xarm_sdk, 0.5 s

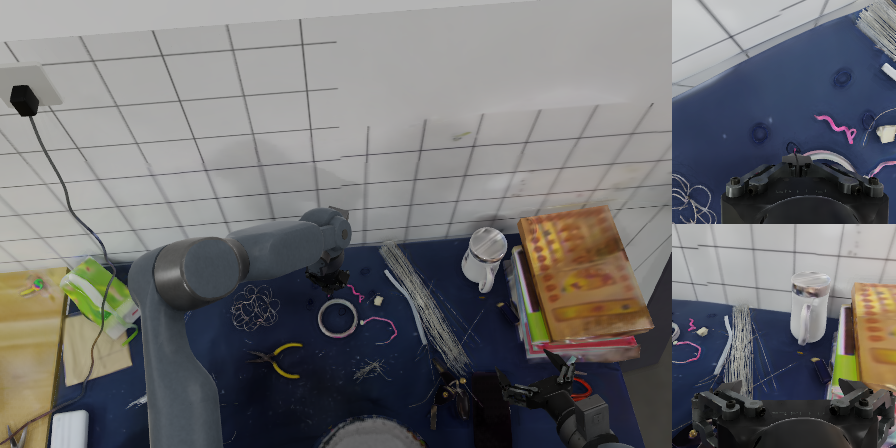R 306 -337 127, 80 21 -56, 26 -97 0, 103. L 514 26 32, 0 -1 -100, -39 -92 1, 2. Camera 6 21 1287, 48 -2 -88, -8 -100 -2
right.set_servo_cartesian([305.5, -337.0, 127.1, -179.8, -56.2, 14.7])
right.set_gripper_position(850)
left.set_servo_cartesian([514.2, 26.5, 32.2, 179.7, -0.2, -22.8])
left.set_gripper_position(18)

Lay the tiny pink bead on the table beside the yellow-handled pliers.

left.set_servo_cartesian([504.9, 34.0, 56.2, 180.0, -0.4, -23.2])
left.set_gripper_position(0)
